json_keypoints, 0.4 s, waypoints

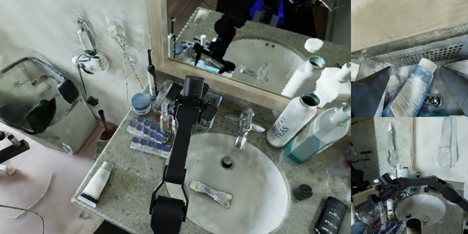R 645 144 55, 73 19 -66, -2 -95 -30, 86. Camera 153 1 755, 47 21 -86, 40 -92 0
{"arm": {"points": [557.6, 121.4, 133.4, 646.1, 194.8, 70.4, 644.1, 94.0, 38.8]}}

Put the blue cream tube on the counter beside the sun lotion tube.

{"arm": {"points": [563.1, 123.5, 111.4, 653.4, 191.3, 50.2, 644.5, 108.0, 13.2]}}
